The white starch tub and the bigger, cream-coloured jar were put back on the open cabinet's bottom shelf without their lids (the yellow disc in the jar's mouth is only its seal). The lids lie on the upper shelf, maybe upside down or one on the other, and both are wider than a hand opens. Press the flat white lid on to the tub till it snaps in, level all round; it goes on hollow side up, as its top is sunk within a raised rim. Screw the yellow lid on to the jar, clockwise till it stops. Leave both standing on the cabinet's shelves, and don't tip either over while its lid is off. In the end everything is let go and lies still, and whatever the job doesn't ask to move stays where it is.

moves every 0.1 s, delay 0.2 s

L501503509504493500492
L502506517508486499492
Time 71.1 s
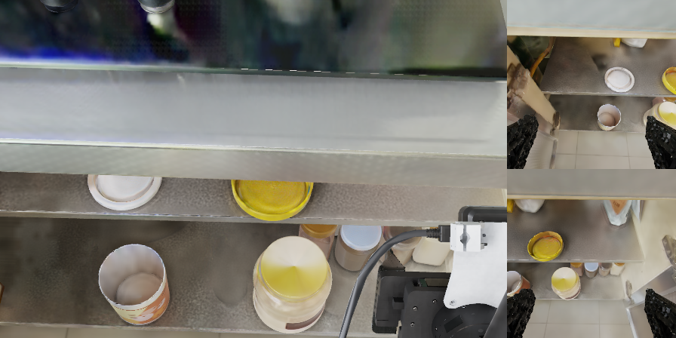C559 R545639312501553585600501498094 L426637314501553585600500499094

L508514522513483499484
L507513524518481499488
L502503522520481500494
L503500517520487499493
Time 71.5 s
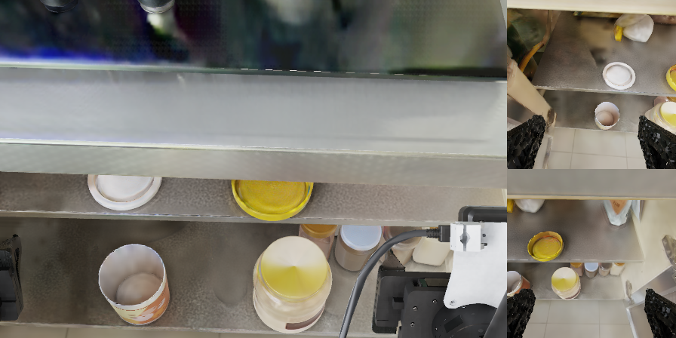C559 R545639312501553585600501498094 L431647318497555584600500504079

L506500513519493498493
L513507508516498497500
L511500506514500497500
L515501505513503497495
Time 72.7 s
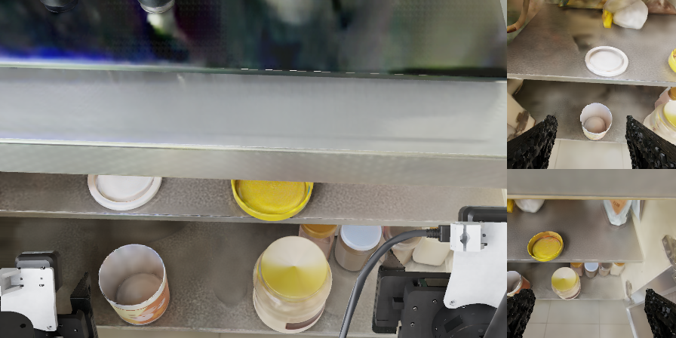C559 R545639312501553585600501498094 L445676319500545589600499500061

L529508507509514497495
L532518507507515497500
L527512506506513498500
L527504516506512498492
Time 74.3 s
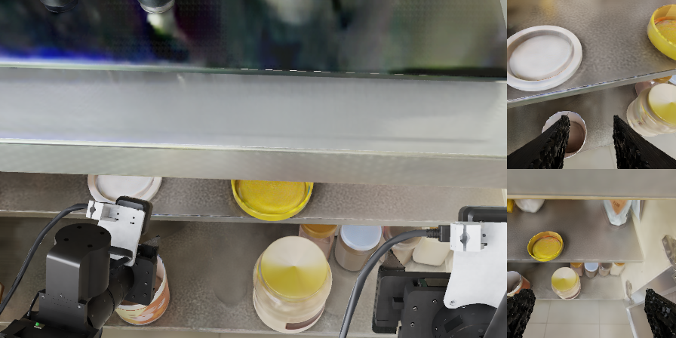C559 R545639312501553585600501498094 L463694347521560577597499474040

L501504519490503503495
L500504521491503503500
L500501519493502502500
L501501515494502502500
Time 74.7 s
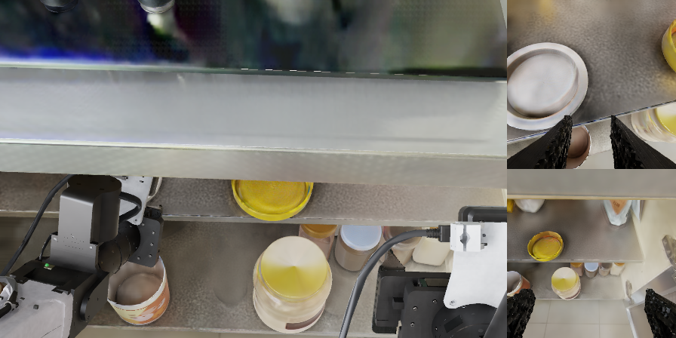C559 R545639312501553585600501498094 L463694354520565573596500474035

L501501512494502501500
L500500512495502501500
L500499512496502501500
L500499512496502501500
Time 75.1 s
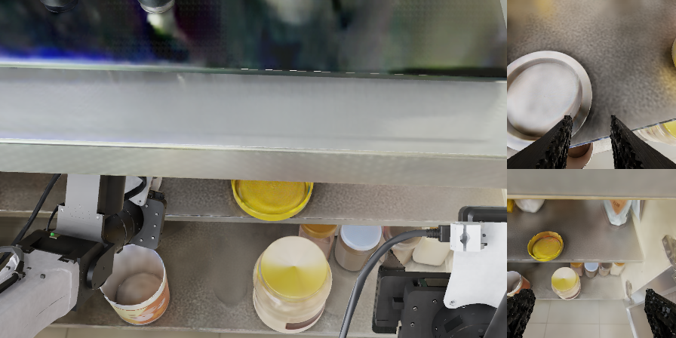C559 R545639312501553585600501498094 L463694358519569570596501474035

L500499512496502501500
L500499510497502500500
L499500507
L500500505
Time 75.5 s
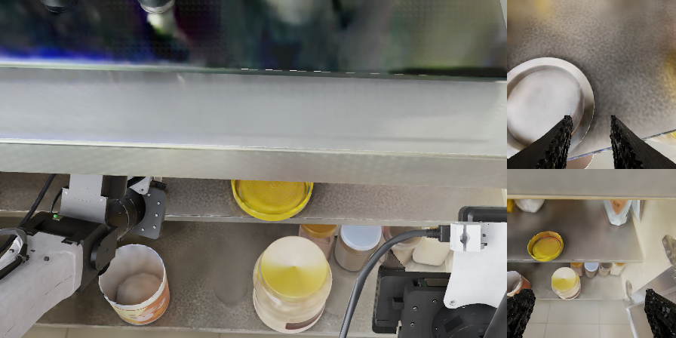C559 R545639312501553585600501498094 L463694361518572567596501473035

L500499505
L501498505
L501498506
L501498505
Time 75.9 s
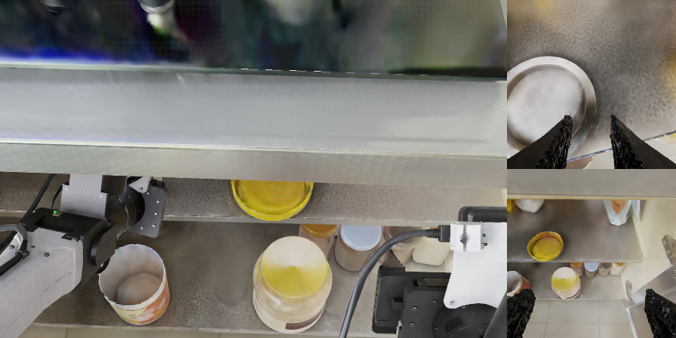C559 R545639312501553585600501498094 L463695361518573566596501473035

L501499503
hold
hold
hold
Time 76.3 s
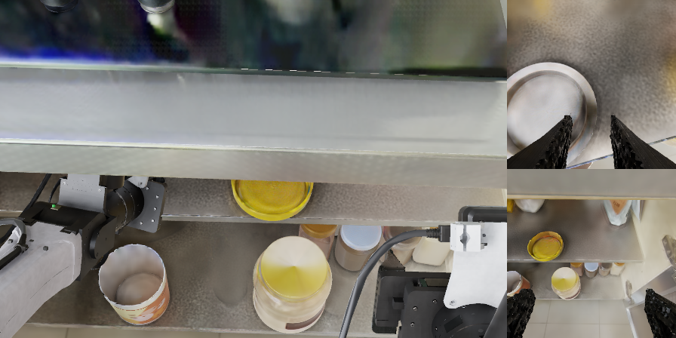C559 R545639312501553585600501498094 L463694363519573566596500472035

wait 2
L500505503498500501500
L501510506496500502500
L501514507494500502500
L501516506493500503500
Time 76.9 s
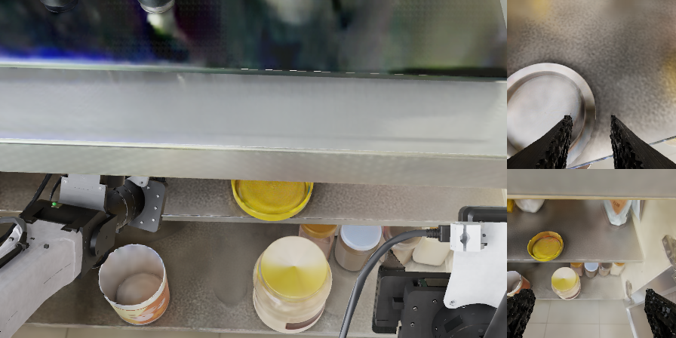C559 R545639312501553585600501498094 L463695363519573565596500472035

L501517504492500503500
L501517504492500503500
L500513501494500503500
L499511496495500502500
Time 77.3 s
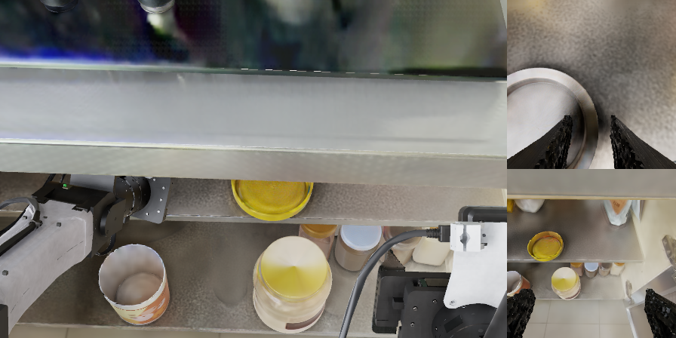C559 R545639312501553585600501498094 L464699367518577561596500471035

L498511492495499502495
L498511492495499502495
L498511492496499502492
L498511492496499502493
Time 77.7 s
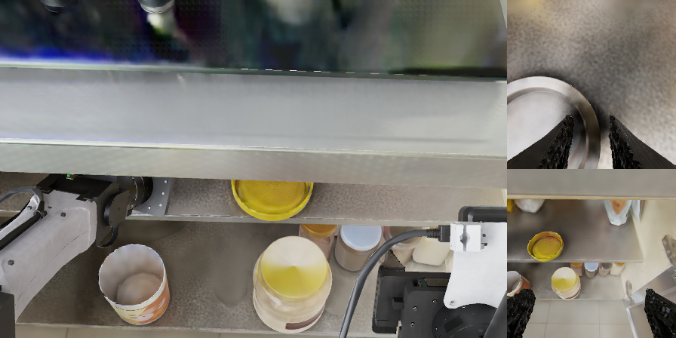C559 R545639312501553585600501498094 L464699369518578560596500471032

L499511493496499502500
L499510493496500501500
L499510493496500501500
L499510493496499501500
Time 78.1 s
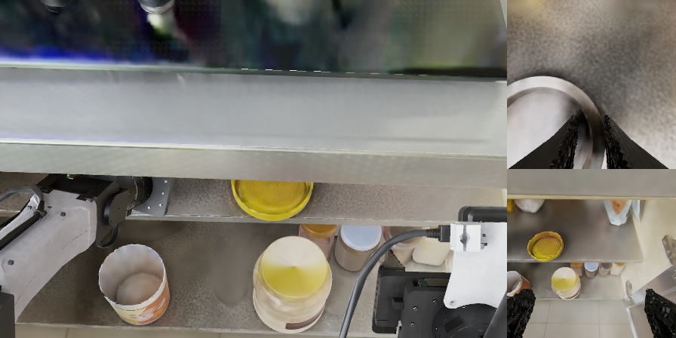C559 R545639312501553585600501498094 L464699369518578560596500471025

L499510493496500501495
L498509494497500501495
L498508495497499501492
L499508494497500501492
L498508495497500501492
L497509495497499501493
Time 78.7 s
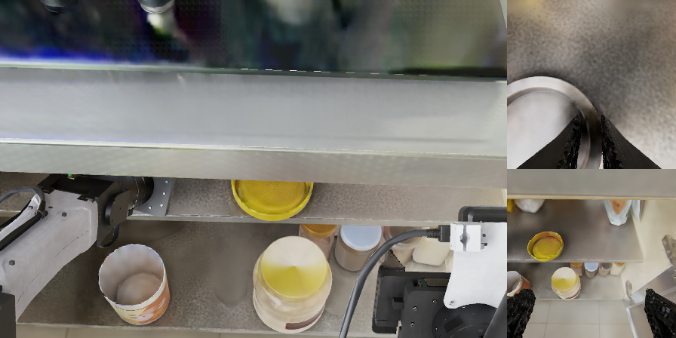C559 R545639312501553585600501498094 L465699368518578560596500471016

L497508495497499501494
L497508495497499501494
L498508495497500500495
L498508495497500500506
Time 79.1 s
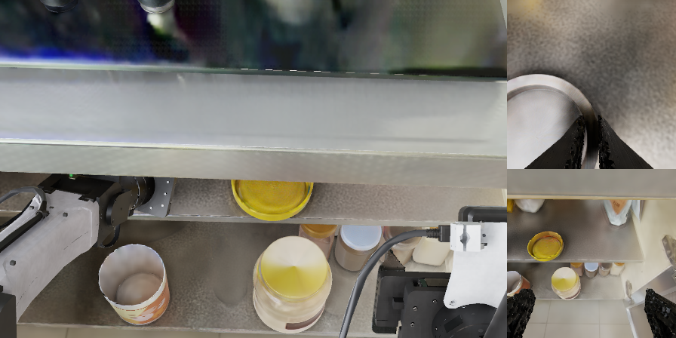C559 R545639312501553585600501498094 L465699368518578560596500471014

L497501493499500505500
L496493491501499510500
L496486490502499514500
L493479489503499518500
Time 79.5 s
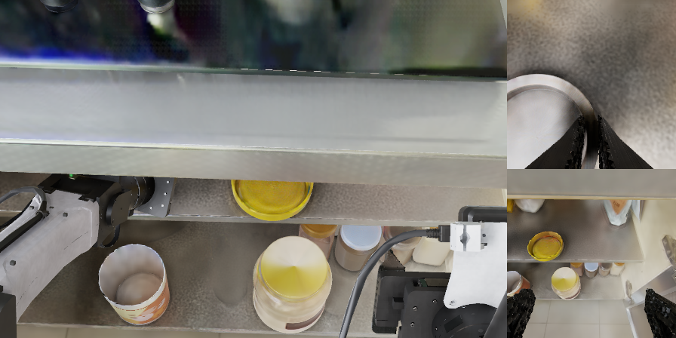C559 R545639312501553585600501498094 L464699368518578560596501471014

L493479489502499515500
L494479491502500510500
L496479495503500506500
L498479497503501504500
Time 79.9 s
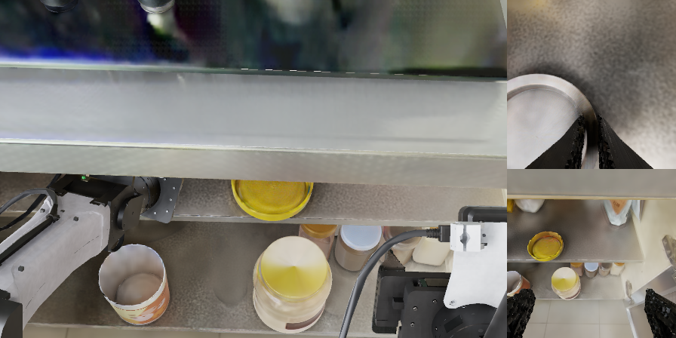C559 R545639312501553585600501498094 L463699366507580559595512472014

L499479498504501503500
L499479499504501503500
L501480500504501502500
L503480504506501500500
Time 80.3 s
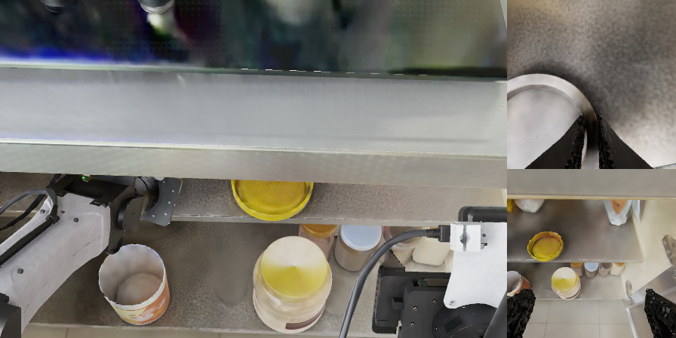C559 R545639312501553585600501498094 L462699365504582558595515472014

L506481508507501498500
L506482511508501497500
L506482512508501497500
L506483512508501497500
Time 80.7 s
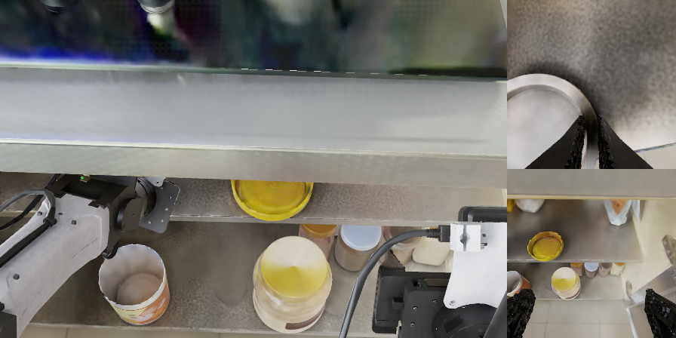C559 R545639312501553585600501498094 L461699362501584555594518471014

L506486512507500497500
L505489511506500497500
L504493509505500497500
L503495507503500498500
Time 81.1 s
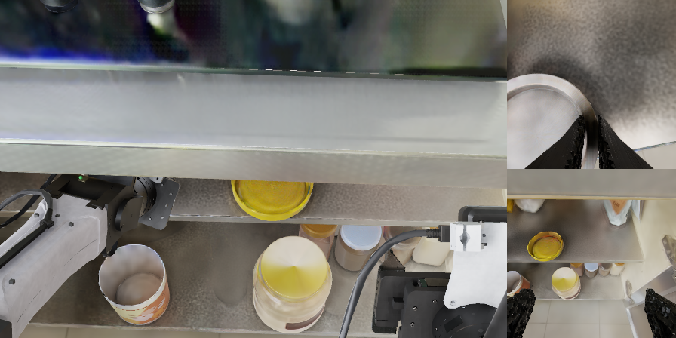C559 R545639312501553585600501498094 L462696363502581558594518471014

L502497504
L501498502
hold
hold
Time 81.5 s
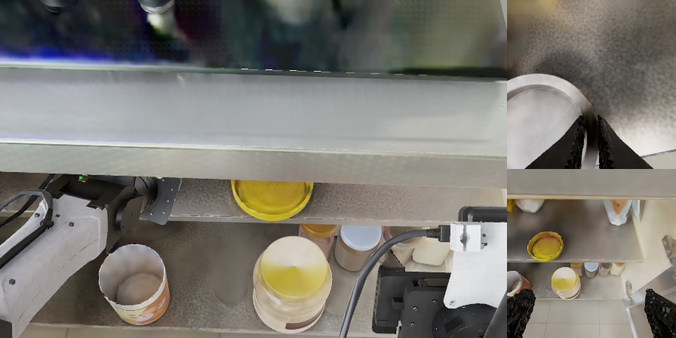C559 R545639312501553585600501498094 L462695365503580560594518472014

L499498486500500497500
L498496471499500495500
L497496457499500493500
L498495453498500492500
L500498454498500491500
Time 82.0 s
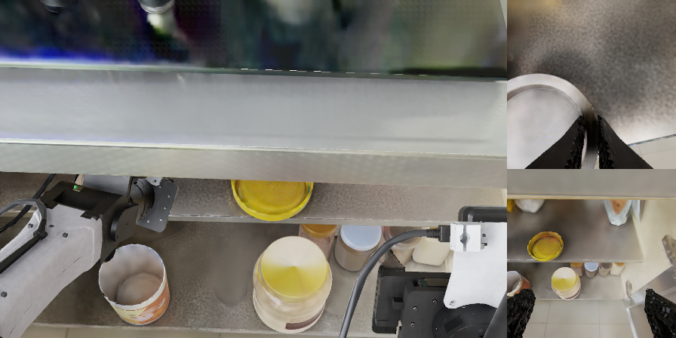C559 R545639312501553585600501498094 L461693360504579561594517472014

L501500454497500490500
L502505455497500490500
L502513456497500490500
L501522458496500491500
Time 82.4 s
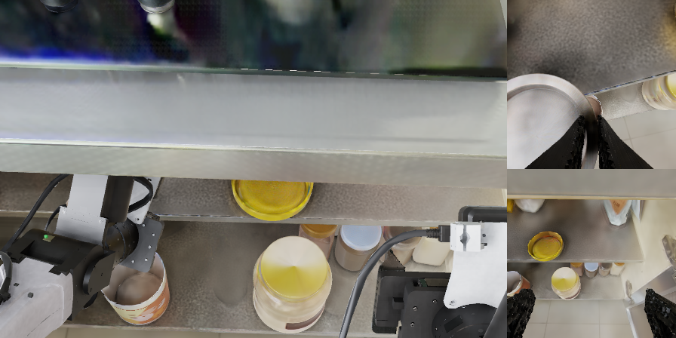C559 R545639312501553585600501498094 L460691345509579560596510472014

L501537469495500493500
L502543483497500495500
L502547492498500496500
L502552498498500497500
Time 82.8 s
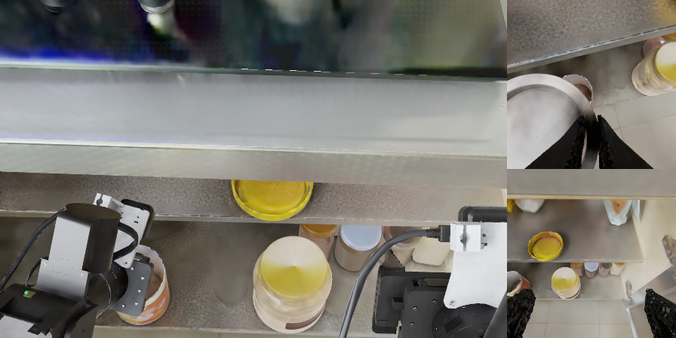C559 R545639312501553585600501498094 L460698333514579559596504472014

L501556500498500497500
L500557501498500498500
L501554503
L501552507
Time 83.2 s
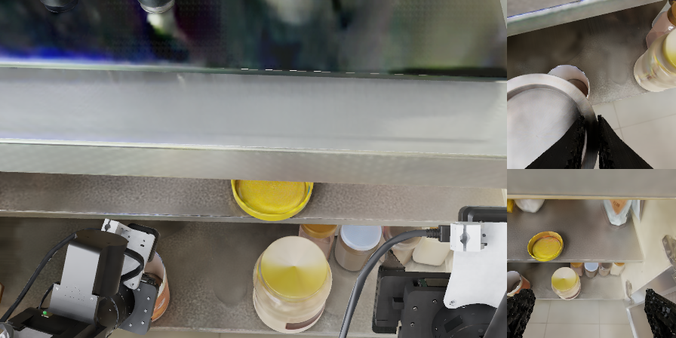C559 R545639312501553585600501498094 L460710332515580558596502472014

L500548508
L499537505
L498532502
L497529501
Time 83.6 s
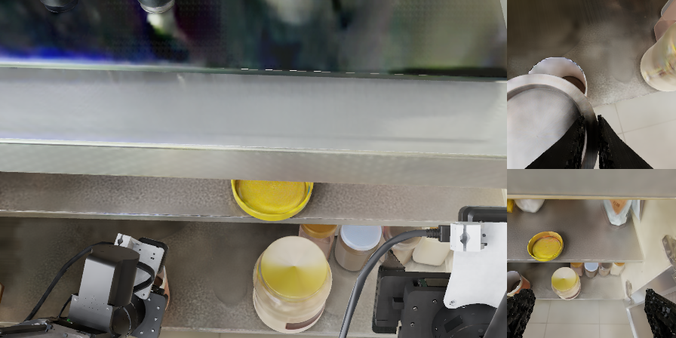C559 R545639312501553585600501498094 L461725334515580558596502472014

L496532499
L495532496496500500500
L495528496497501500500
L495524497
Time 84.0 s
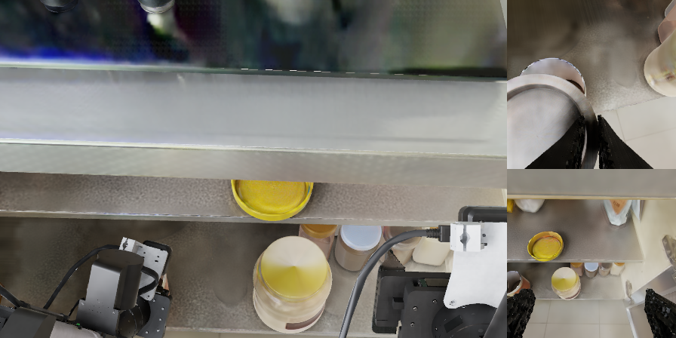C559 R545639312501553585600501498094 L462730336516578560596501472014

L495522498
L496522497497501500500
L496522497497500500500
L496522497497500500500
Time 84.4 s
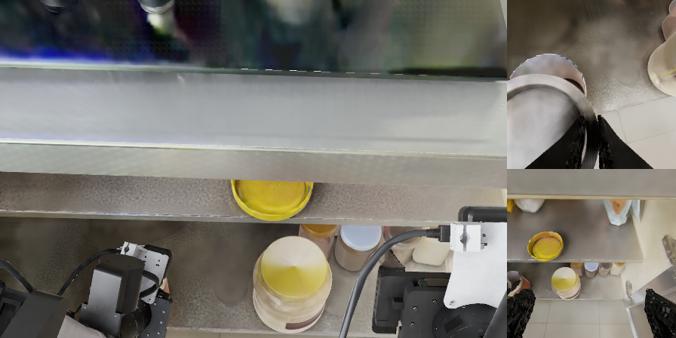C559 R545639312501553585600501498094 L461734337516578560596501472014

L496519497497500500500
L496515498497500500500
L496513498497500500500
L496513497497501500500
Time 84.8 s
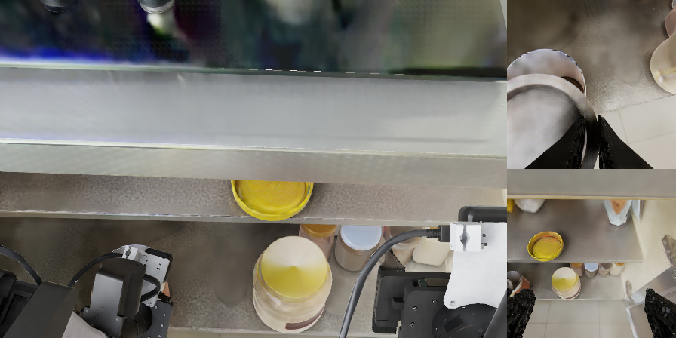C559 R545639312501553585600501498094 L461737337516578560596501472014

L496513496496500500500
L496514496496500500500
L496512495496501500500
L498508496
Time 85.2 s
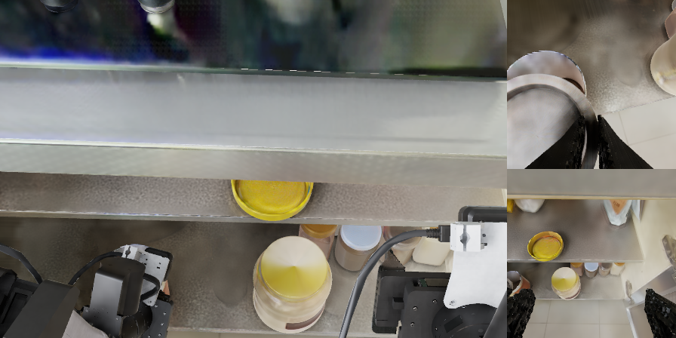C559 R545639312501553585600501498094 L461738337516578560596501472014

L499503498
hold
hold
hold
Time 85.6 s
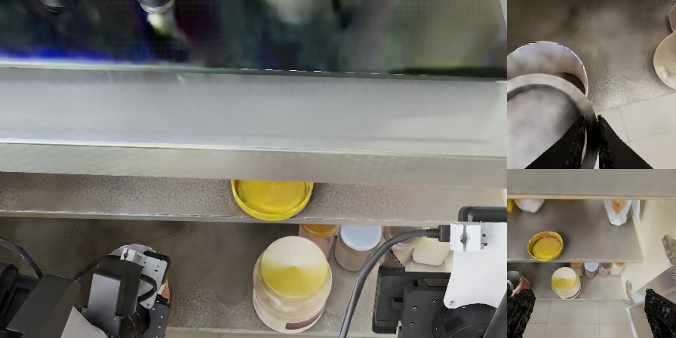C559 R545639312501553585600501498094 L460740336517580558596500472014

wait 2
L500502513500498500500
L500502526502496499500
L500503537502495499500
L498504536501493499500
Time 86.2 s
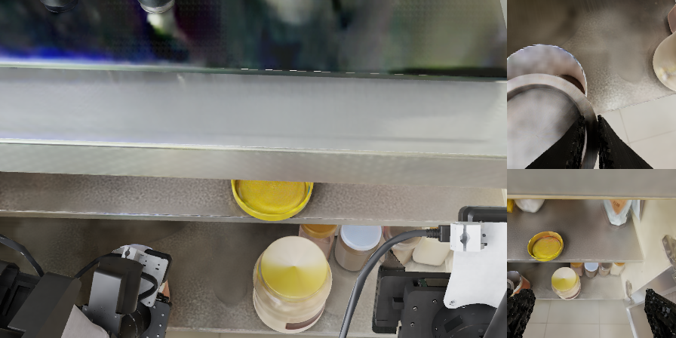C559 R545639312501553585600501498094 L461740339517579559596500471014

L497505521499494500500
L496506505497495500500
L495506497497496501500
L495505498498496501500
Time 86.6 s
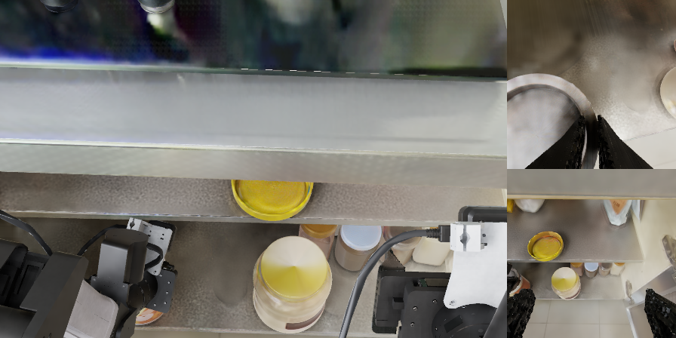C559 R545639312501553585600501498094 L462740350517576563596500474014

L495509497498496501500
L495513498498496501500
L496514499498496500500
L496512501500496500500
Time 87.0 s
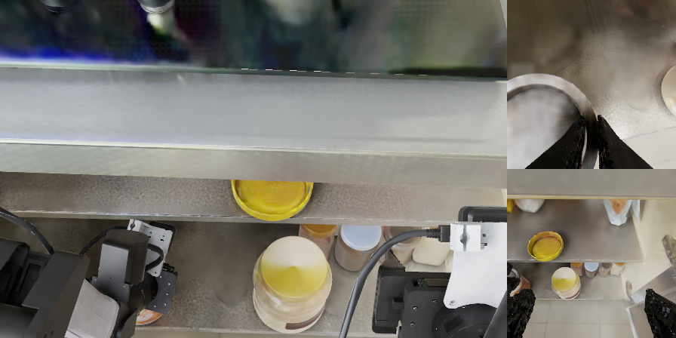C559 R545639312501553585600501498094 L461742350517577562596500474014

L497505504502496500500
L498501504502496500500
L498499503501497500514
L498499502501497500500
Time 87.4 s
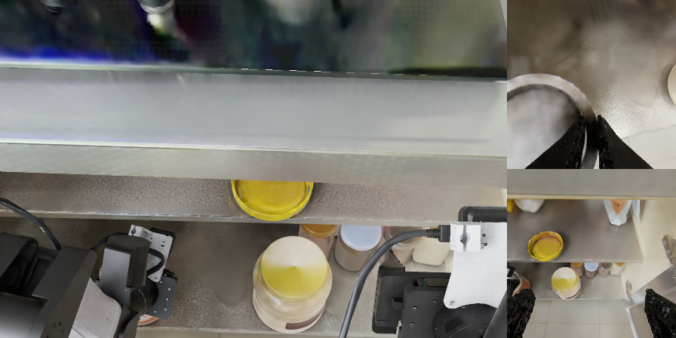C559 R545639312501553585600501498094 L461745349516578560597500474014

L498499502501497500510
L498499501501497500500
L496490500508497498500
L495480499516498496500
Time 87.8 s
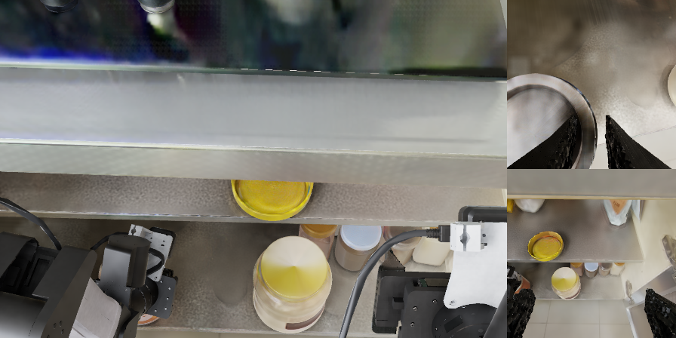C559 R545639312501553585600501498094 L461745349516578561597499475027

L493480495514493492500
L491480495510489489500
L491481501505484486496
L491484501500481485500
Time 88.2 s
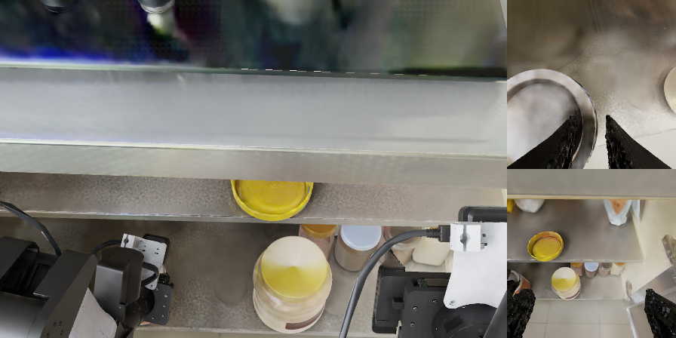C559 R545639312501553585600501498094 L460743348517572567597497478027

L490486499496479484494
L489487497493478484500
L488487495491478484495
L487490493490477484500
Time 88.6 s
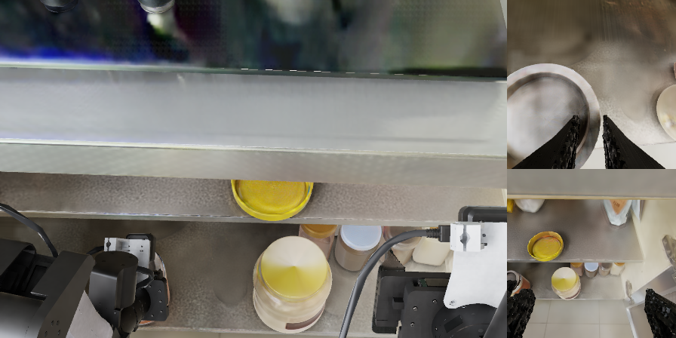C559 R545639312501553585600501498094 L459742348516570570598483494022

L487492492489477485495
L487494492489477485500
L488494494489477486495
L488492497490476486500
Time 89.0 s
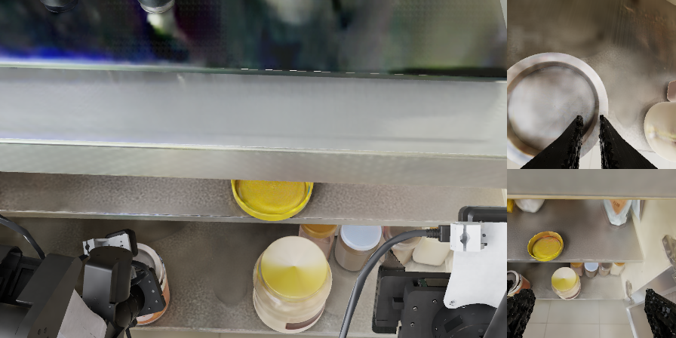C559 R545639312501553585600501498094 L456741346513573567593468516016

L489491500490476486495
L488490501491475486500
L488490500491475487500
L488491498490475487500
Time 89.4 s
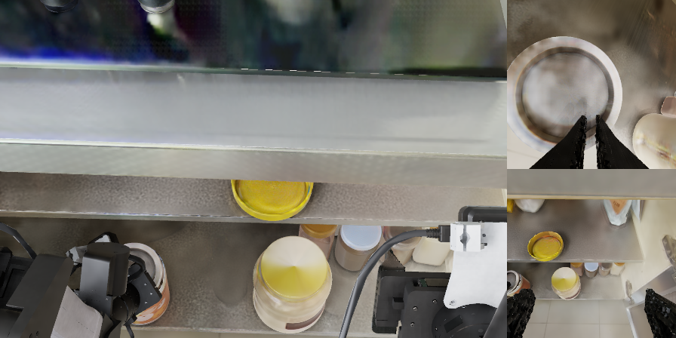C559 R545639312501553585600501498094 L454742345510578562582458539010

L488491497490475488500
L488491498490475488500
L487491497491475489495
L487491496491474489495
